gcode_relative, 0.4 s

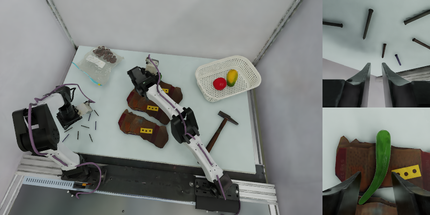R 515 54 81, 80 -20 -56, -23 -97 1, 52. L 222 467 36, -6 18 -98, -72 -69 -8, 19. Camera -91 -43 955, 46 3 -89, 10 -99 2

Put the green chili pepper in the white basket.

T1 G91 G1 X15.8 Y-7.4 Z-30.3 A-0.6 B0.7 C0.0 S52.0
T2 G91 G1 X0.0 Y0.0 Z0.0 A0.0 B0.0 C0.0 S18.3
